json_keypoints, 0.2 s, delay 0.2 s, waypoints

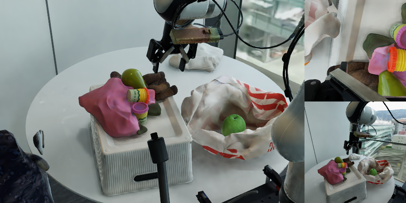R 523 85 311, 7 14 -99, 6 99 15, 83. Camera -501 641 1017, 73 -36 -57, -44 -90 0
{"arm": {"points": [515.0, 67.7, 429.9, 520.1, 34.1, 303.7, 526.0, 136.0, 319.1]}}

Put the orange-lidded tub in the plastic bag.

{"arm": {"points": [541.5, 97.2, 427.3, 545.5, 64.4, 301.9, 553.5, 161.1, 315.1]}}
